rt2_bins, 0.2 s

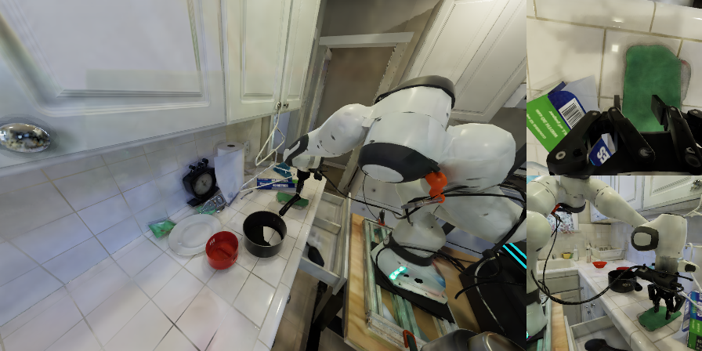R 455 -188 49, -1 0 -100, -15 99 0, 46. Camera 321 561 584, 39 -76 -51, -87 -49 7

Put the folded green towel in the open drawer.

0 128 129 123 128 128 128 122
